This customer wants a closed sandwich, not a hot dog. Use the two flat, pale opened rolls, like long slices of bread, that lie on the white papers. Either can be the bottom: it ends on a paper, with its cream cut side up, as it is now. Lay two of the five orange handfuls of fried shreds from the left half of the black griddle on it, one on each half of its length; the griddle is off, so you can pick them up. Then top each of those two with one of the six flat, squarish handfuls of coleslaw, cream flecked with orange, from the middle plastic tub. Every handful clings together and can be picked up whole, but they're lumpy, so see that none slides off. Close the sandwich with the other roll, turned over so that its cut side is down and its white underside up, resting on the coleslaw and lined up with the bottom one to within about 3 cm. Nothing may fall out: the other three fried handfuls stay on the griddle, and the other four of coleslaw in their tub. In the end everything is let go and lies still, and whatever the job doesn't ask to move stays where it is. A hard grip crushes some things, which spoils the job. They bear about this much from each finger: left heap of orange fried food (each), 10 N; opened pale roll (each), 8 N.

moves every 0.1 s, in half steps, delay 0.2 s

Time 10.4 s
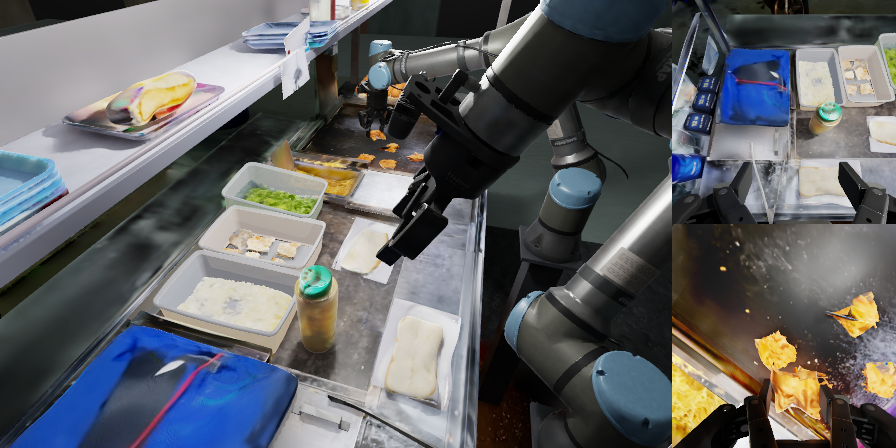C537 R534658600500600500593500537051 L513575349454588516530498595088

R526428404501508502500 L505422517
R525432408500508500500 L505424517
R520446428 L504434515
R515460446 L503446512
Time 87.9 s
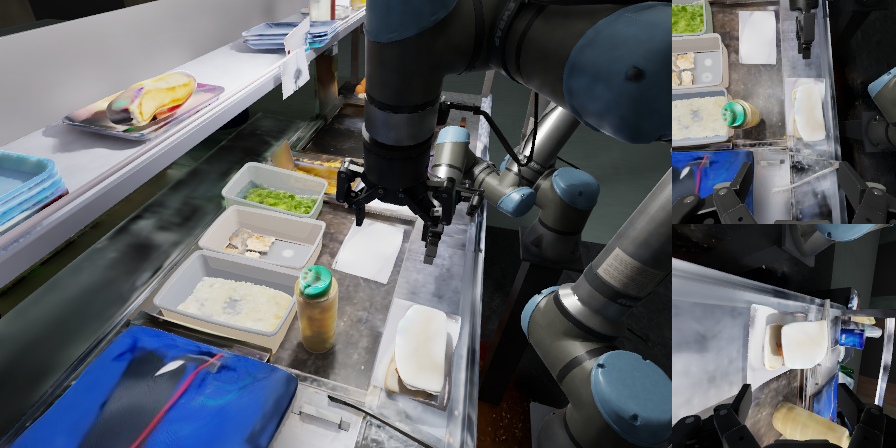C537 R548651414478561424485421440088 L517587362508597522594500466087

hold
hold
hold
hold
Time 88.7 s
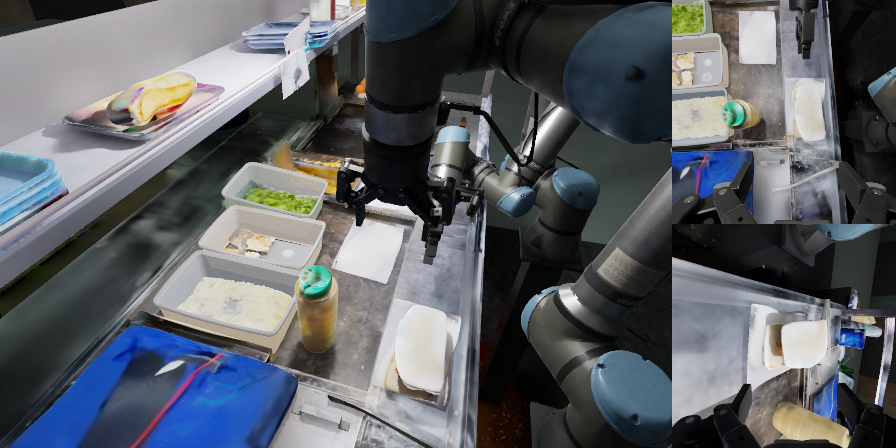C537 R548651414478561424485421440088 L517587362508597522594500466087

hold
hold
hold
hold
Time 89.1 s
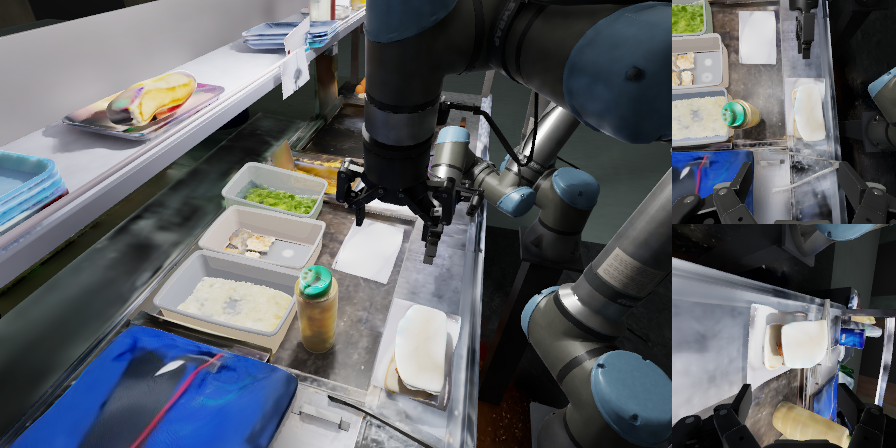C537 R548651414478561424485421440088 L517587362508597522594500466087

done
